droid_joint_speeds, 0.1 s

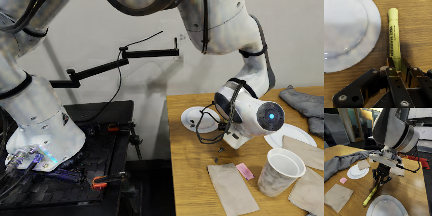R joints -8 59 11 -98 60 146 40, 618 129 23, 9 63 -77, 99 -13 1, 17. Camera 327 -367 572, 1 78 -63, 100 -6 -6

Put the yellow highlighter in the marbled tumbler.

[0.02, -0.70, -0.08, -0.51, -0.13, 0.28, -0.51, 1.00]
